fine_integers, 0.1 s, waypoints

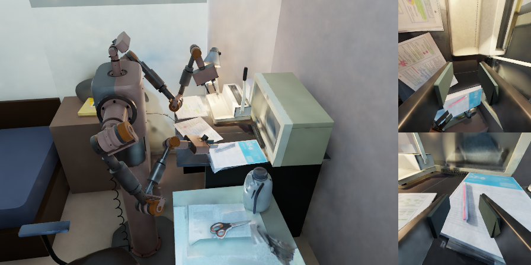R 460 -6 86, 89 33 -31, 35 -94 0, 40. L 506 359 240, 37 0 -93, 93 0 37, 35. Camera 198 -1307 1071, 11 82 -56, 99 -14 0
46015,-611,8639,-23525,-4155,-16997,3986,50606,35855,23961,20147,20145,3832,3493

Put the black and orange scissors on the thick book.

45788,-3345,9297,-24878,-3558,-15888,4668,50380,36121,23812,20091,20261,3825,3488
